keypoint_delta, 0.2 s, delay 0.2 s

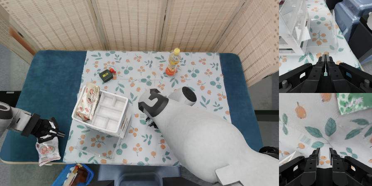R 48 813 185, -40 91 -11, 52 13 -84, 21. L -388 752 110, 67 71 -22, -30 0 -95, 2. Camera 869, -1 92 40, 100 1 0

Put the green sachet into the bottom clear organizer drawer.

R516519557481503533571515460 L500500500501500504499500496
